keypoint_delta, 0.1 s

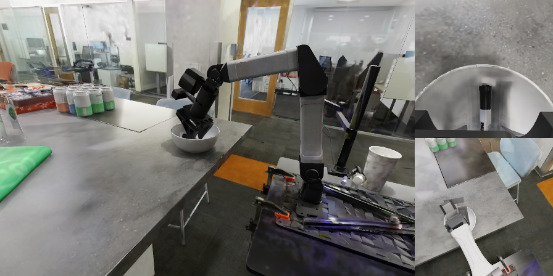R -26 314 696, -37 87 32, 64 -1 77, 47. Camera 345, 2 40 92, 100 -5 0

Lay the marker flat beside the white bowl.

R501502501500501498501501498
